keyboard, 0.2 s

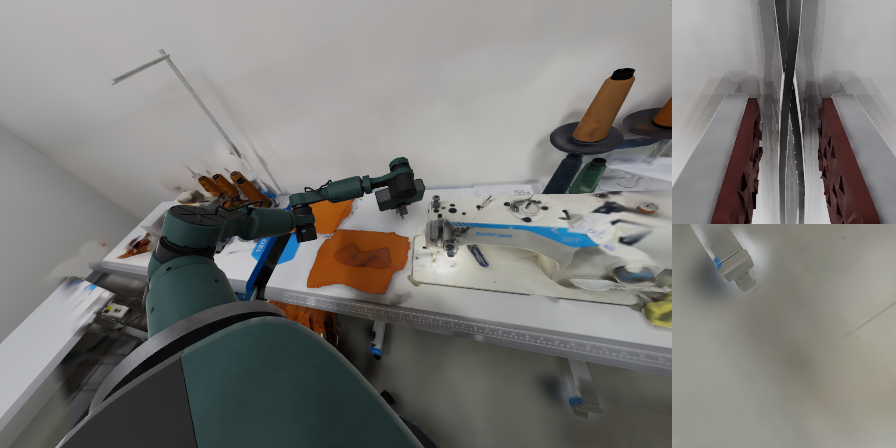R 489 828 -159, 36 88 32, 63 3 -78, 86. L 52 628 598, -3 94 34, -100 0 -8, 13. Base. Head 52 56. Camera 644, -23 71 67, 95 31 0

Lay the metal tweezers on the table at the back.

L> z9
